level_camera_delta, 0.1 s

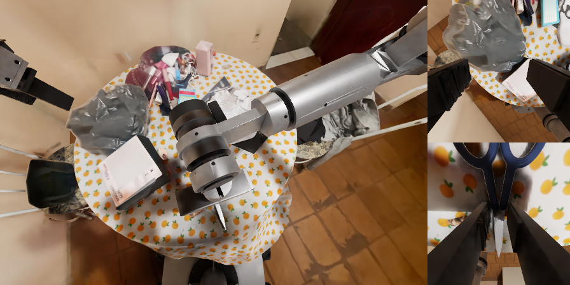R 4 444 27, 1 100 -1, 95 0 33, 22. L -332 226 195, 4 98 20, 98 -1 -17, 72. Base. Head 0 66. Camera 472, 0 91 41, 100 0 0

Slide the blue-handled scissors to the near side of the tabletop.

R500501499500500500494 L500500500 B500500500
